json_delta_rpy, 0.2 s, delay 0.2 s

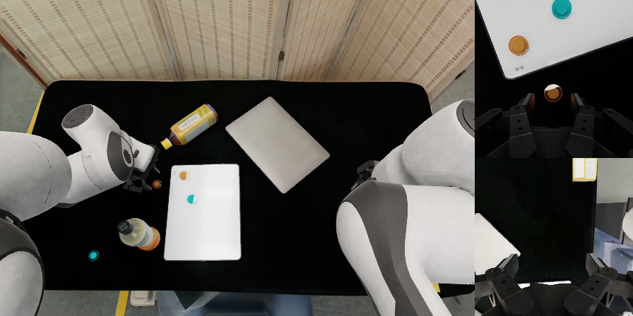R 325 -247 297, -1 1 -100, -100 1 1, 85. L 473 268 51, -4 -17 -98, -96 29 -1, 47. Camera 183 -19 852, 41 3 -91, 3 -100 -2

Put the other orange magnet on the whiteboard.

{"left": {"position": {"x": -0.2, "y": -1.2, "z": -7.8}, "grip": 0.56}}
